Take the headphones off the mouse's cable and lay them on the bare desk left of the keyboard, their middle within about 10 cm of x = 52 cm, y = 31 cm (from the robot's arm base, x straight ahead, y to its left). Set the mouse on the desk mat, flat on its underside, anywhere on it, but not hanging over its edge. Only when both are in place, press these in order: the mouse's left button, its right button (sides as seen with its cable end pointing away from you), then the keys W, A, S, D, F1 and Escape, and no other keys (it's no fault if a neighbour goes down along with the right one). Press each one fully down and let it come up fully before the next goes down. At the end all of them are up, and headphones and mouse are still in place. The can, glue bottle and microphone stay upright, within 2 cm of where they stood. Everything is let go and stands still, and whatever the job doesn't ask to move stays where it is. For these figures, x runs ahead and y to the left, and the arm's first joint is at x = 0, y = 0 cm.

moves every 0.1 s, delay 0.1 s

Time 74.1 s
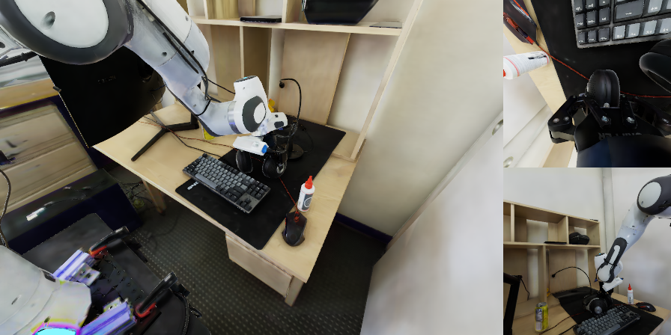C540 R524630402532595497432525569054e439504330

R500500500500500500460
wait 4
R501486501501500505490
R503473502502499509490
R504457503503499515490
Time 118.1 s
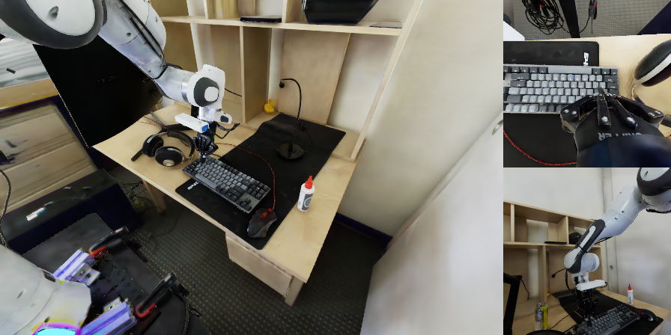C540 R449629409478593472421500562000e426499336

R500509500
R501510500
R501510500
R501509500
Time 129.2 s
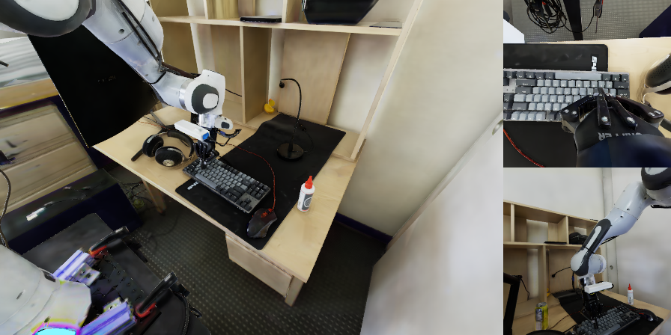C540 R452629403480594474421500561000e425496333

R505480532
R506485539
R507491541497501501500
R508495540497502501500
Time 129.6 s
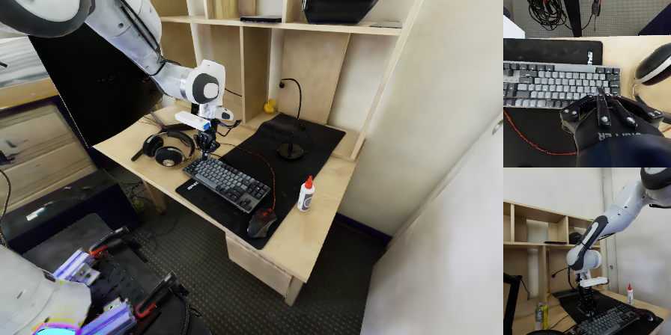C540 R452625410481595475420500560000e425497334

R508497534497503501500
R507504523497503501500
R505508514497503501500
R503509508497503500500
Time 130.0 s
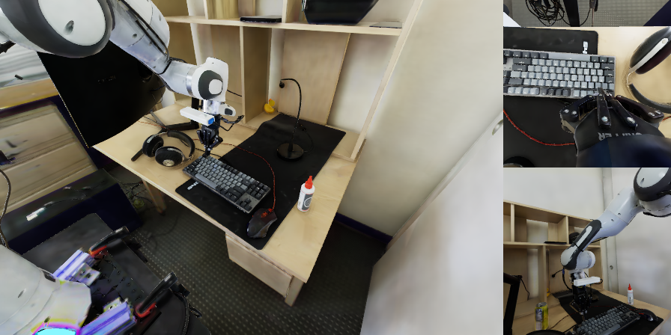C540 R454626418480595474419499559000e426503339

R502504506497503500500
R502499505498503500500
R503494506498503499500
R503492505498503499500
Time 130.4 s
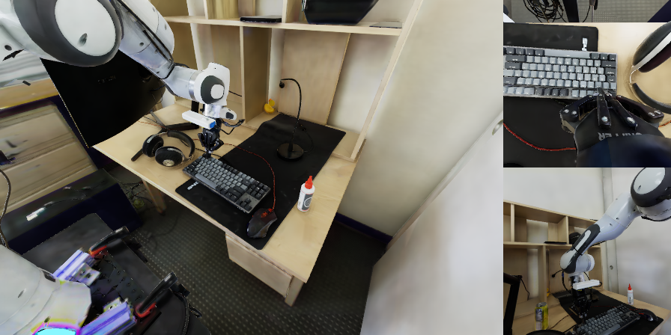C540 R454629418479594473419499559000e427506340

R503492505498503499500
R503493504498503499500
R502497503498503500500
R501503501
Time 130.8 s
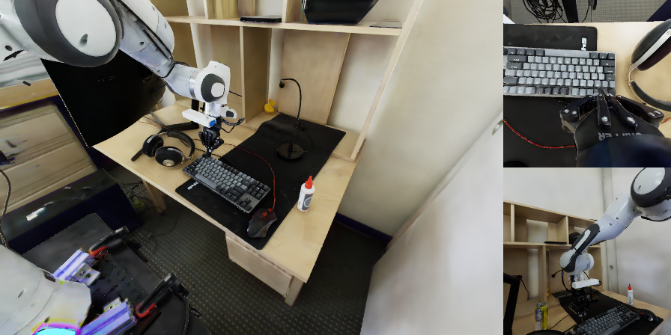C540 R454628419479594473420499560000e427506340

R501506500
R500509499
R500509499
R500508499
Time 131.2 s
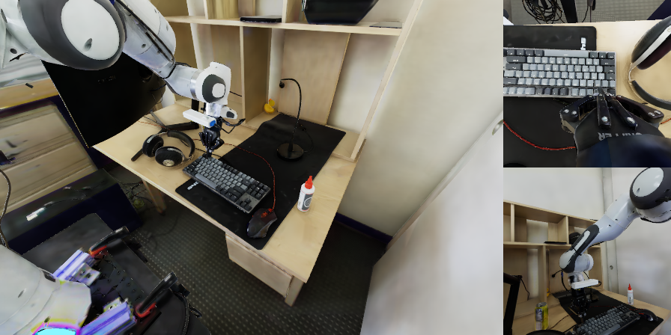C540 R454629419479594473421500561000e428507341

R501508499
R501506500
R501505500
R501504501
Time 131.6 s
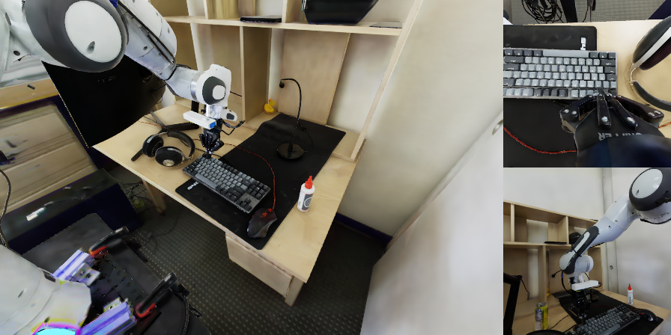C540 R454631419478594472421500562000e428508341

R501504501
R501504501
R501504501
R501504501
R501504501
R501504501
R501504501
R502495502
R502486503
R502480503
R502475502
R493477505
R483480508
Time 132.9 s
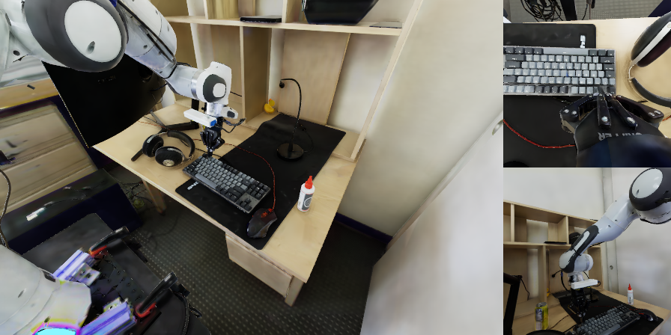C540 R455628421479594474421500562000e427508341

R475483511
R473486512
R479488509
R487496504
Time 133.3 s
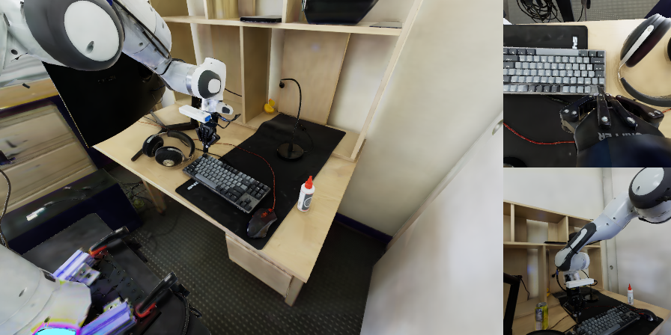C540 R449627425480594474421500562000e426507342

R495502499
R499505497
R500503497
hold
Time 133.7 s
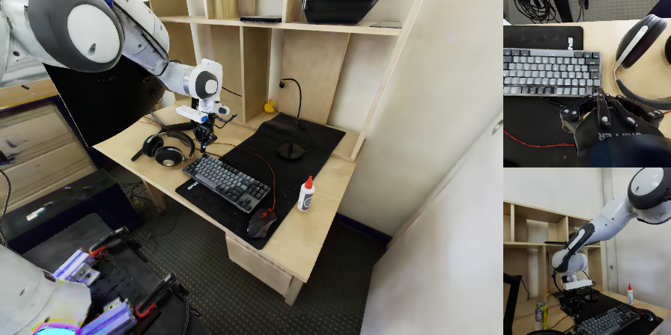C540 R446629425479594473421500561000e425509343

R502495500
R502493500
R502493500
R501493499
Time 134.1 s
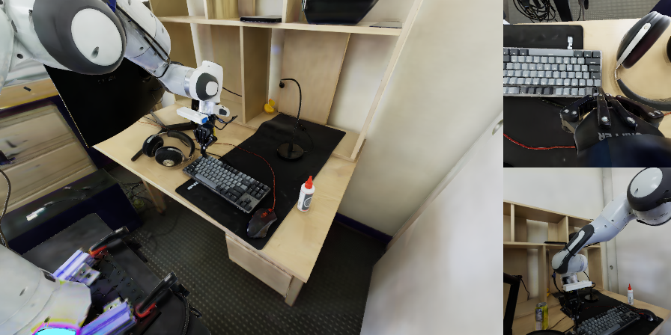C540 R447629426479594473421500561000e425509344

R500498497
R499502496
R499503496
R498505496
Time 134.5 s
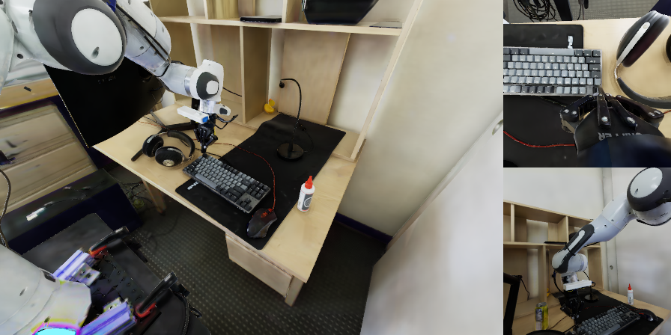C540 R447629426479594473421500562000e425509344

R498508495
R498509496
R498510496
R498508497
R499506498
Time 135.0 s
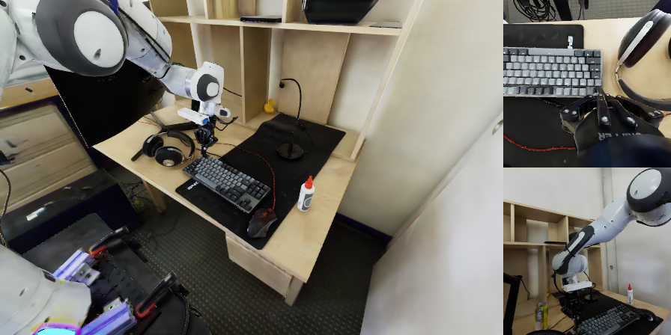C540 R447630425479594472421500562000e425510344

R499505498
R499504499
R499504499
R499504499
R499504499
R499504499
R500495500
R500486501
R500473501502499499500
R500460500503499498500
R502442492505500496516
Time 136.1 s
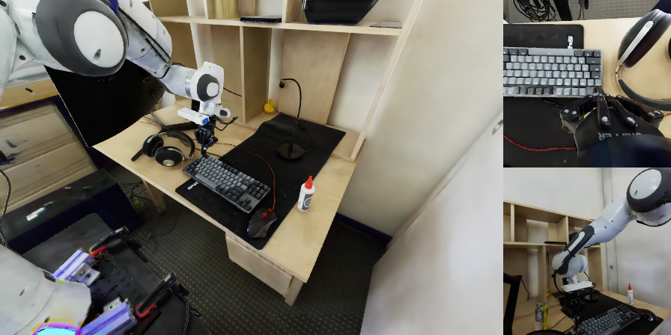C540 R447629426479594473421500562000e425509343

R503428481506500495516
R505423465507500494540
R507423453507500494530
R504444457505499495540
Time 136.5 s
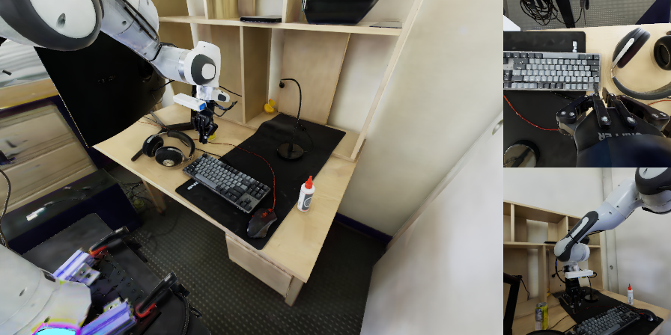C540 R450610424484597480422500562022e422497335

R503447452505499496540
R503448451506498495537
R504448452506498495540
R504446452507498495538
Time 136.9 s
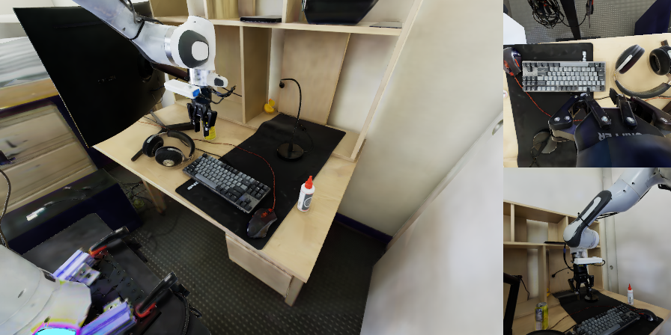C540 R453596414488598484423501563058e417484322

R501460463505498497529
R497474473504497498520
R494488483502497499511
R494496490502497500500
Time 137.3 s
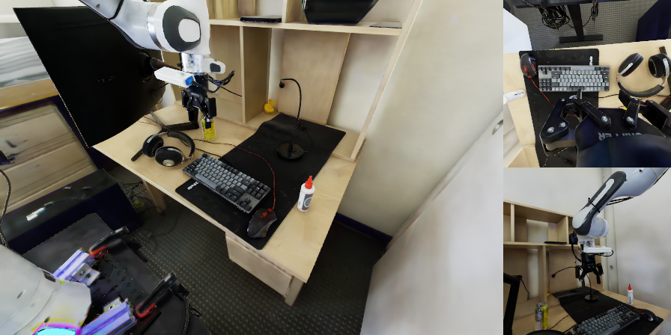C540 R454586406492599488423501563087e413477313

R495499494
R496497495
R496495496
R497494497
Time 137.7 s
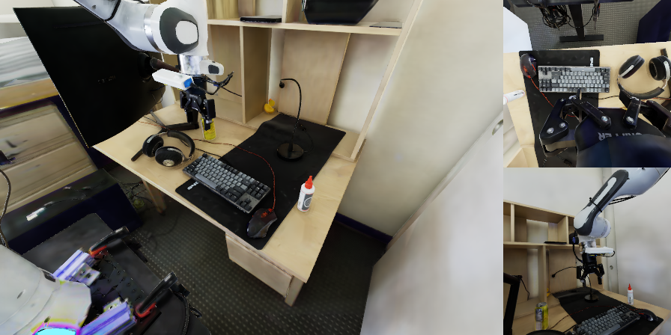C540 R454587405492599488422501562087e412476312

R498495498
R499497499
hold
hold
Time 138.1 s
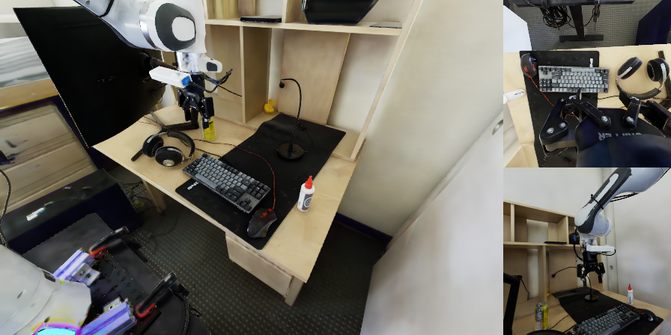C540 R453585404492599489421500561087e411475310

R501502501
R501502502
R501502502
R501502502
R500502502
R500502502
R500501502
R500501502
R500500502
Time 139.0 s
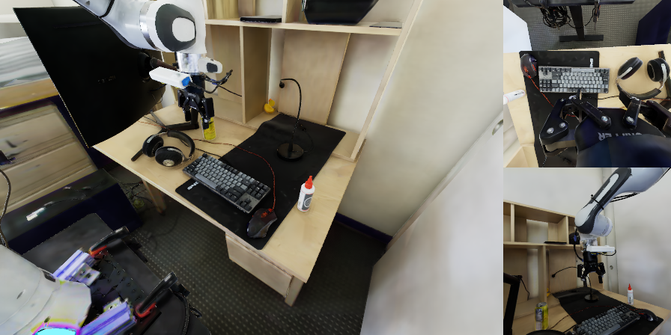C540 R453586404492599489421500561087e411475310

R501500502
R501499502
R501499502
R501499502
R501499502
R501499502
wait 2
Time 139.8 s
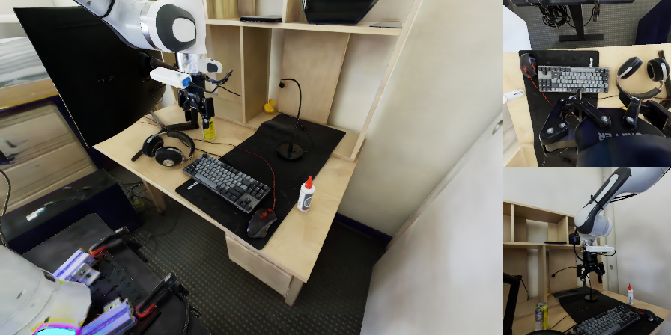C540 R453586404492599489421500561087e411475310

hold
hold
hold
hold
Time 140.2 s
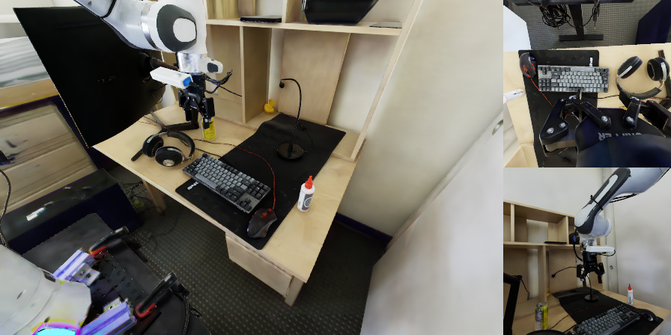C540 R453586405492599489421500561087e411475310

hold
hold
hold
hold
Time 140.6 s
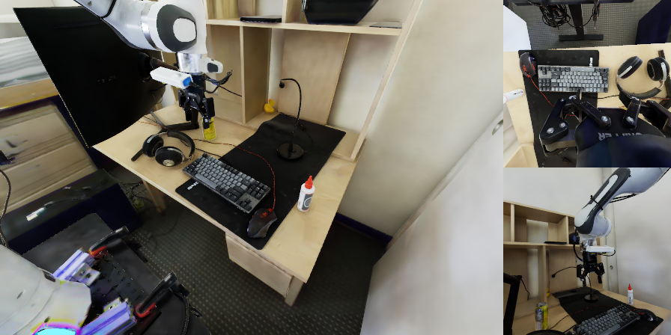C540 R453586405492599489421500561087e411475310

done
